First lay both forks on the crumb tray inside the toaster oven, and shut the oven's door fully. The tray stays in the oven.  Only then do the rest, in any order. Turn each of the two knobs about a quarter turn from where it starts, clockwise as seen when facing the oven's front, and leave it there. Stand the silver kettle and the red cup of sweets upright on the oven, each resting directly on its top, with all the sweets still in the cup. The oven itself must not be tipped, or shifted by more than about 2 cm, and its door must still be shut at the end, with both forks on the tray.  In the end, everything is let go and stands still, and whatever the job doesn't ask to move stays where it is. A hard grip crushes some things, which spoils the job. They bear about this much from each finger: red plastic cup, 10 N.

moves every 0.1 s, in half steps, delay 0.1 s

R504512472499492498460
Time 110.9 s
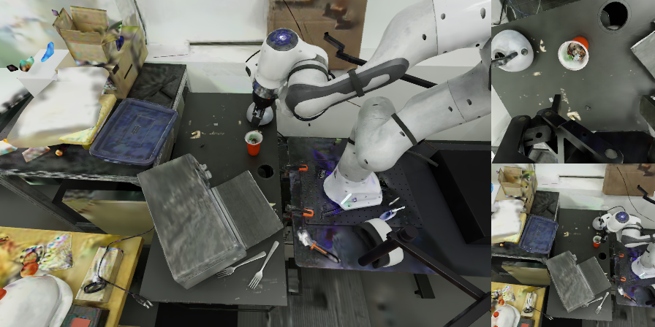C556 R508663410487596525471521407089e626565364

R507524444497486495460
R514542400495474490460
R518552367493466489460
R523558348491460487460
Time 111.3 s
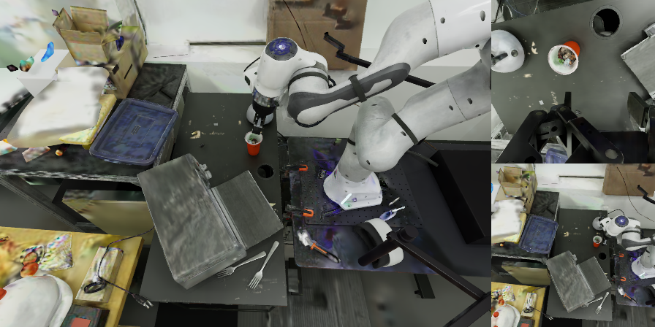C556 R509668399489597523481520404058e627565366

R527560343491458487467
R528560346490456486476
R526562347490456486486
R522564348490456486495
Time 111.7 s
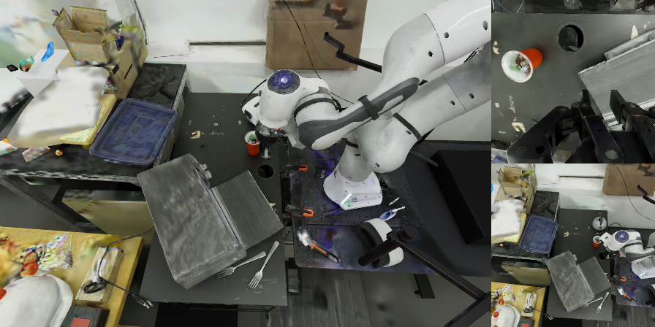C556 R513677375492598517503517401024e626564371

R518566346490456486500
R516570344490456484500
R516572344490456484500
R515572341491456483500
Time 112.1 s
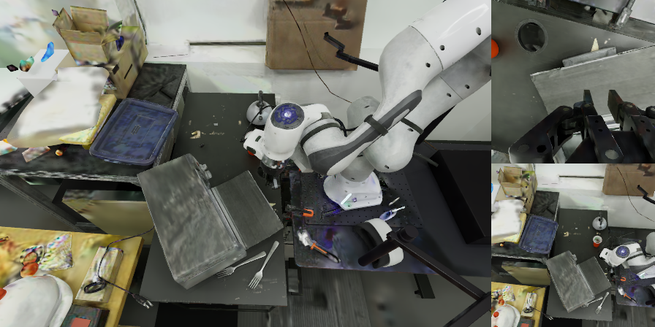C556 R517687352495599511526512404025e617561374

R512570338489456482500
R507574339491456481500
R503580340493454481500
R494600350504450480500
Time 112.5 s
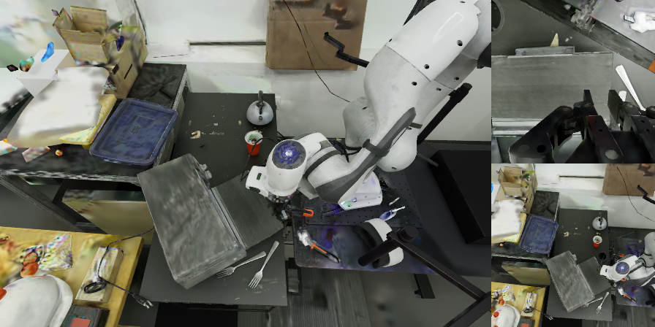C556 R521697330500600508548507412025e599558370

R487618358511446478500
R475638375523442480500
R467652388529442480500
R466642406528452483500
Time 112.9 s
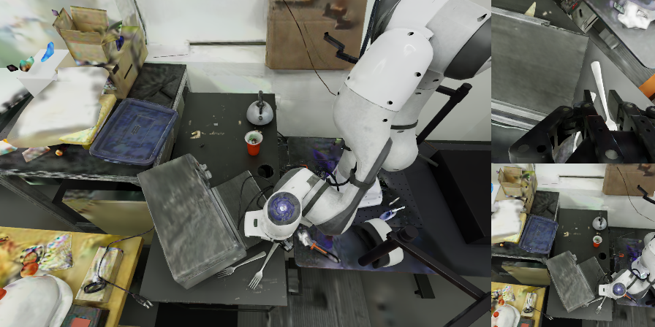C556 R520712313504598518573510432025e575562358

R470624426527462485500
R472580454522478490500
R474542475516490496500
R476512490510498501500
